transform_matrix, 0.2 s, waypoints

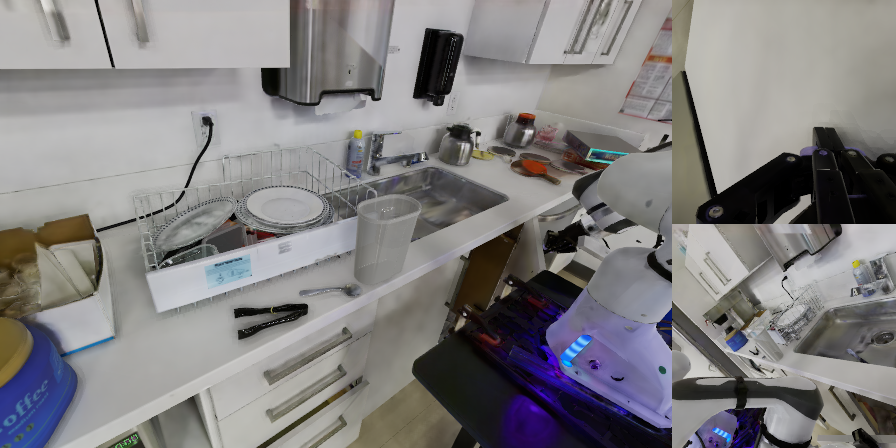R 265 -489 -74, 51 8 -86, 59 69 41, 0. Camera -17 697 564, 66 -54 -52, -60 -80 7
matrix: -0.626 0.591 0.508 0.265 0.716 0.694 0.076 -0.489 -0.307 0.411 -0.858 -0.074; gripper: 0.000

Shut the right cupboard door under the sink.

matrix: -0.671 0.417 0.614 0.306 0.611 0.780 0.138 -0.500 -0.421 0.467 -0.777 -0.084
